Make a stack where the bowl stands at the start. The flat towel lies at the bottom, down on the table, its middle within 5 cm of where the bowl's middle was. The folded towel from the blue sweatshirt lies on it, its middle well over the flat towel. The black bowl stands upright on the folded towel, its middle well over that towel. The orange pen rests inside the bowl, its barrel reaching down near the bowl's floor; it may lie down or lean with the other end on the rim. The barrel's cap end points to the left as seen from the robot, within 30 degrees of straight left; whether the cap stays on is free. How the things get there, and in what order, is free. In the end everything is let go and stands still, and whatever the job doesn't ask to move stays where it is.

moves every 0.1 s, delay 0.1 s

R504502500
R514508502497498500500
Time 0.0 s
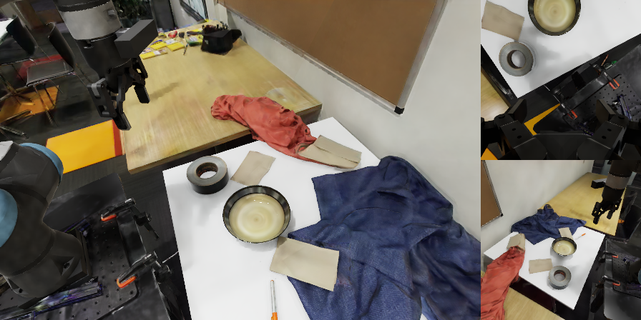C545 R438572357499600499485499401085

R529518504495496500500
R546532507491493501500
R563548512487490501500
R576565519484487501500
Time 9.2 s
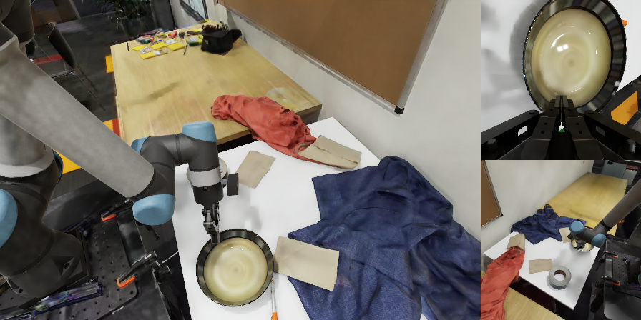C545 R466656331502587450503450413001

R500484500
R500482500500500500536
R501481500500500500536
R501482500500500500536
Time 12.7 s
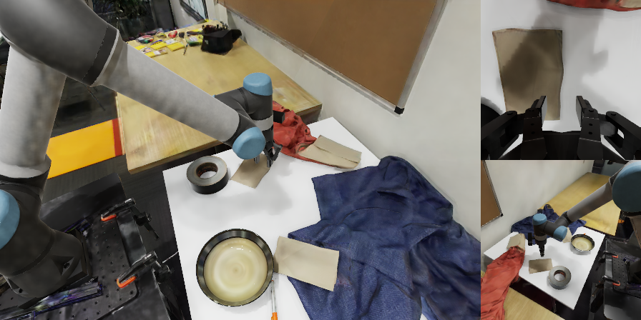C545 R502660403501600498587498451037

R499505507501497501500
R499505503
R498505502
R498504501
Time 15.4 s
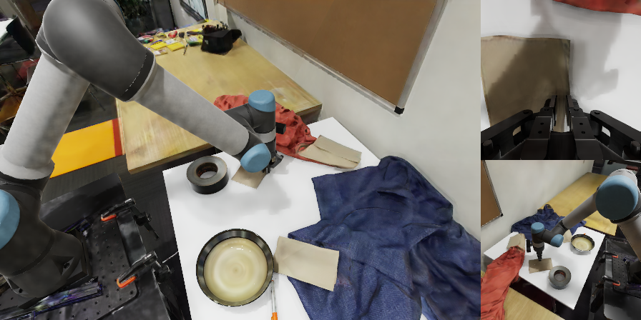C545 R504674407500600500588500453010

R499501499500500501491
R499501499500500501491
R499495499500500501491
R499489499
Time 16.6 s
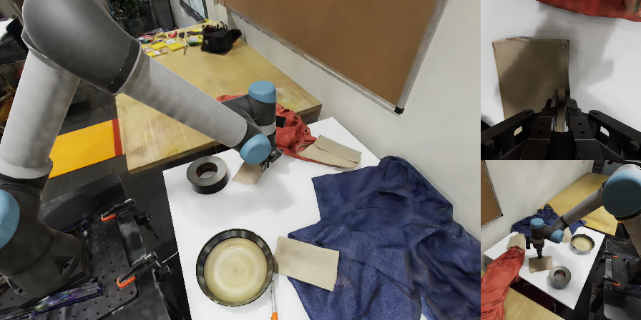C545 R503667406499600500588501453009

R501473500
R501472500
R501471500
R501471500
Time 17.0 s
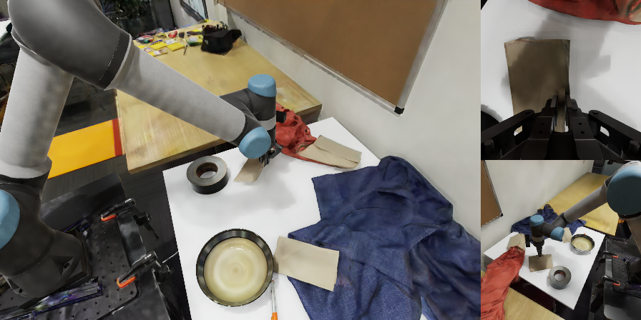C545 R503662406499600500588501453009

R502470500
R502475500
R502475500
R502474500
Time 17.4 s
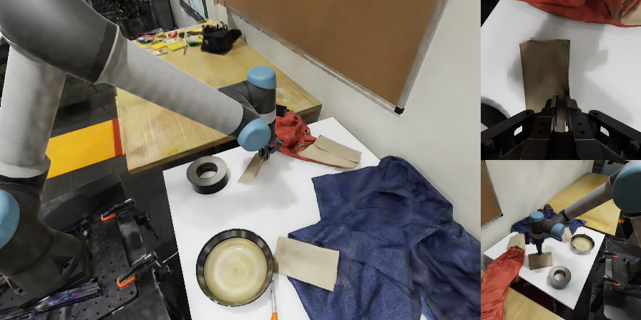C545 R503656406499600500588501453009

R502473500
R501471500
R501471500
R501470500
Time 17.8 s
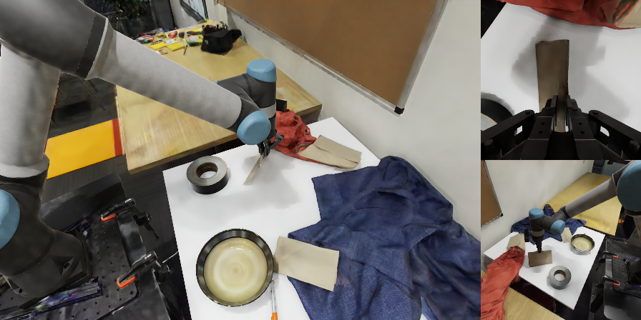C545 R503651406499600500588501453009

R501470500
R502475500
R502479500
R502484500
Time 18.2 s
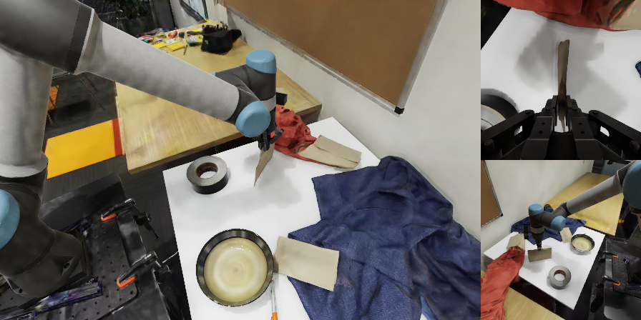C545 R503645406499600500588501453009

R501488500
R501491500
R501493500
R501494500
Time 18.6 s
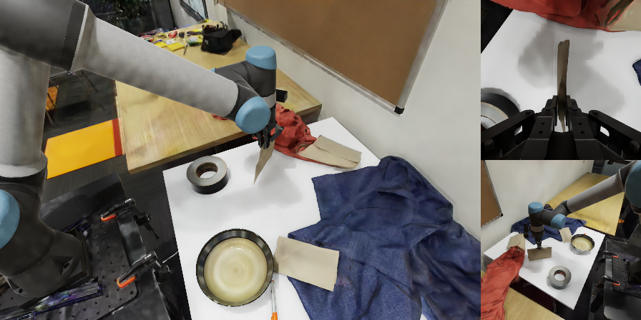C545 R503643406499600500588501453009

R501494501
R501495500
R501496500
R501498500
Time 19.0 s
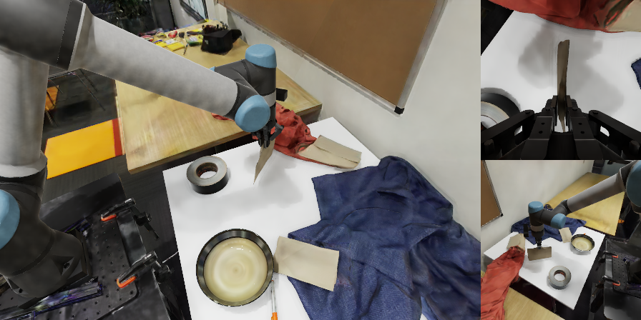C545 R503642406499600500588501453009

hold
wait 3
R498502497500503500491
R495502487500510500491
R490503474500519500491
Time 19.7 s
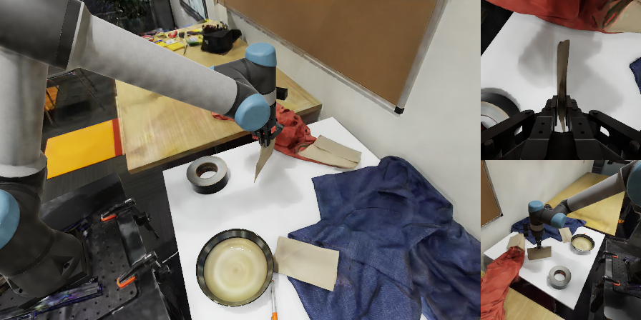C545 R504641406500600500588500453009

R484504459500530500491
R478505447500540500491
R472505439500547500491
R467506436500551500491
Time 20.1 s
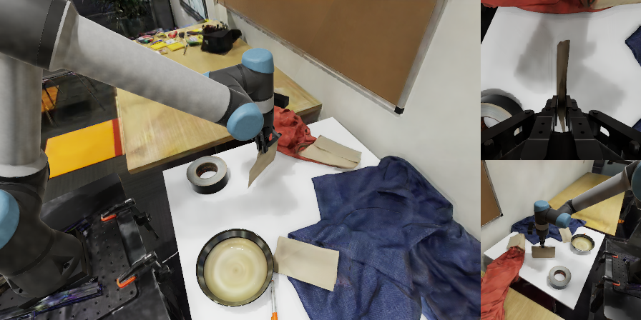C545 R501642398500600500576500435009

R465506438500550500491
R467506446500544500491
R472505458500535500491
R480504473500523500491
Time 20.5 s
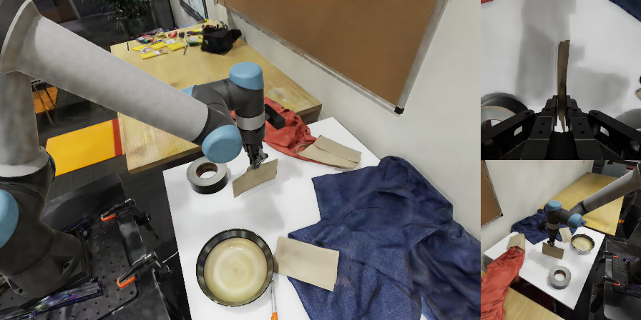C545 R494643383500600500544500410009

R487503484500514500491
R492502492500507500491
R495502496500503500491
R497501498
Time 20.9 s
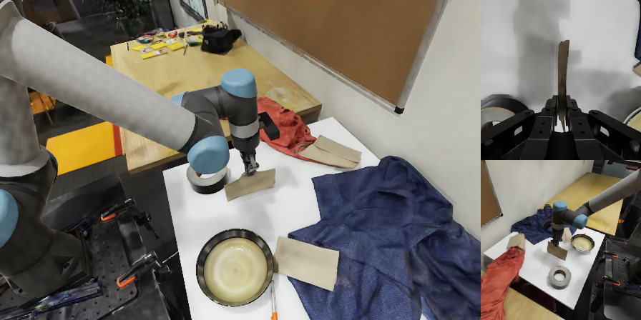C545 R490643378500600500531500405009

R498501499
R498501499
hold
hold
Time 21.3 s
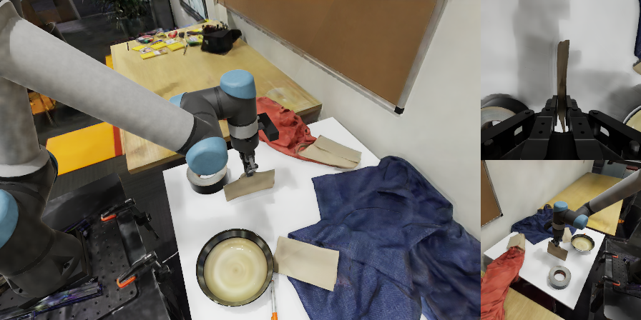C545 R490644378500600500530500405009

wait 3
R502503495
R504505490
R505508485
R506510482
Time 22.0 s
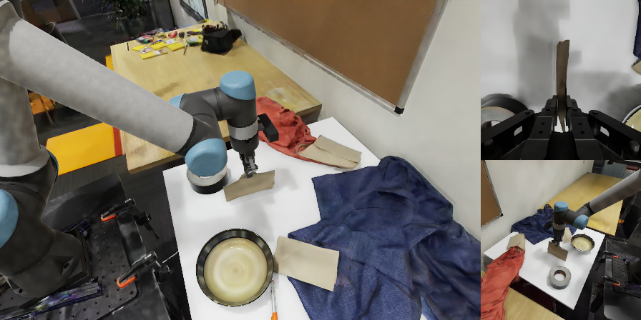C545 R490644377500600500530500405009

R506512480
R506514479
R505514478
R505514479
